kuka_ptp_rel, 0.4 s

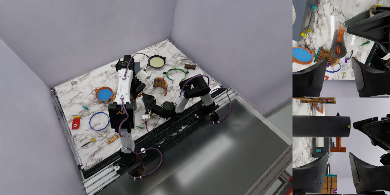R joints 72 120 37 87 40 -97, 256 55 124, 85 52 4, -7 4 100, 56. L joints -33 104 105 -81 13 50, 288 111 187, 1 -27 -96, -99 -11 3, 64. Camera -183 311 940, 45 -29 -85, -54 -84 0

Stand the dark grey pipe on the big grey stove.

R: GRIP(56.1)
L: PTP_REL {A1 0.49, A2 -1.95, A3 -3.21, A4 2.39, A5 -1.80, A6 -7.69}
L: GRIP(75.7)
